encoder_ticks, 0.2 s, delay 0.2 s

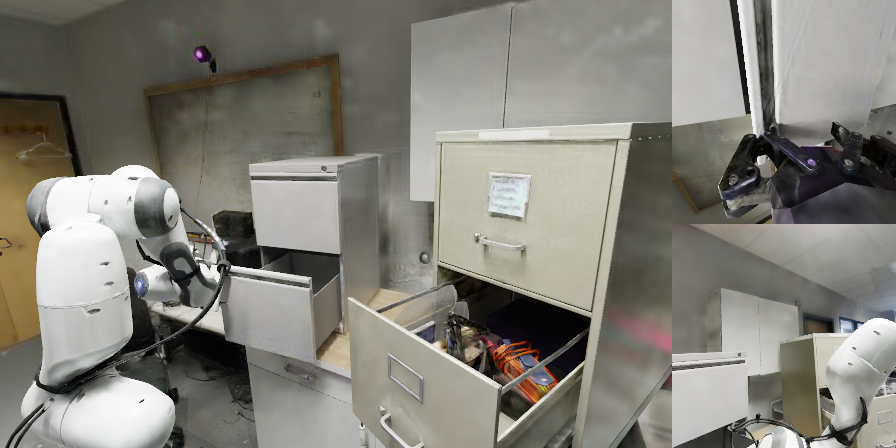R joints 14 7 26 -131 -122 146 49, 538 371 270, 89 15 -43, -43 -7 -90, 88. Camera -150 -576 768, 80 55 -25, 56 -83 -4
2209,2122,2342,555,661,3710,2601,88

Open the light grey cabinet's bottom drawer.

2220,2103,2354,498,678,3706,2621,88
